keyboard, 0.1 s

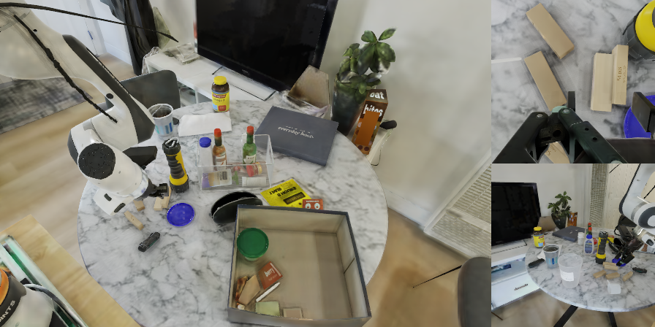R -279 679 528, 0 89 45, 100 -4 8, 60. Camera 743, 1 71 71, 100 -2 0

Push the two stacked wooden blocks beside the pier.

> d1 w1 e1 x1
